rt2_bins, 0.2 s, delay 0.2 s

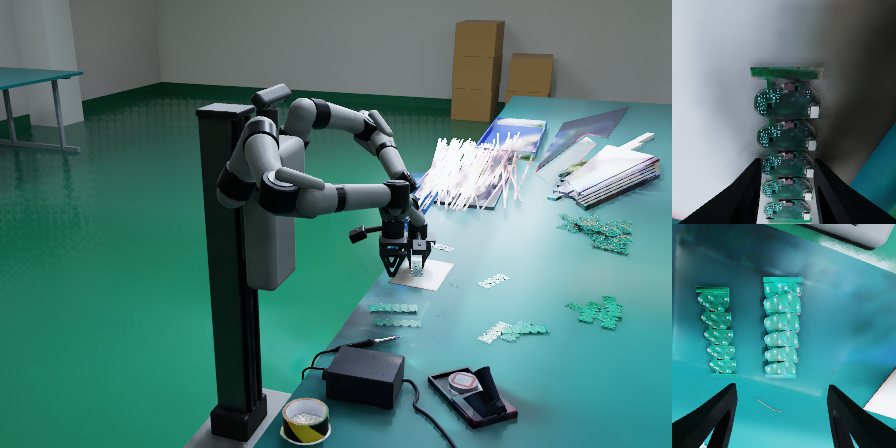R 408 -95 118, -1 0 -100, -28 96 0, 57. L 412 184 14, 1 0 -100, -96 -28 -1, 33. Base. Camera 800 -1645 819, -31 89 -34, 94 33 0

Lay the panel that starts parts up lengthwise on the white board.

0 128 128 124 126 128 129 83 127 127 136 129 129 99 255 128 128 128
